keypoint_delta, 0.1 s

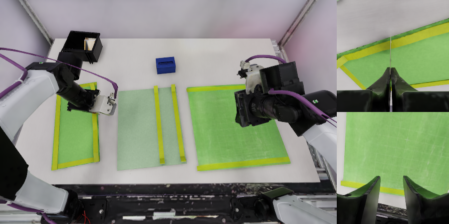R 237 539 260, -14 86 50, 96 0 28, 35. L -291 626 334, 17 98 10, -21 14 -97, 0. Camera 709, 1 89 45, 100 -1 0

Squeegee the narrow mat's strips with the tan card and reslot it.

R500500500496500499504500501 L499517496500500499498502490
